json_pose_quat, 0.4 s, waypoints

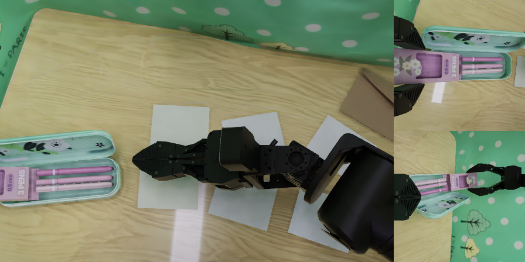R 294 109 98, -3 92 -39, 100 3 0, 0. L 226 384 89, 6 -32 -95, -98 -21 0, 56. Camera 150 3 766, 29 4 -96, 12 -99 0
{"right": {"position": [0.294, 0.109, 0.098], "rotation": [0.396, -0.581, -0.598, -0.384], "gripper": 0.000}, "left": {"position": [0.226, 0.384, 0.089], "rotation": [0.104, 0.766, -0.622, 0.126], "gripper": 0.056}}

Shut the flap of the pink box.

{"right": {"position": [0.295, 0.108, 0.099]}, "left": {"position": [0.225, 0.389, 0.114], "rotation": [0.151, 0.756, -0.611, 0.181], "gripper": 0.015}}
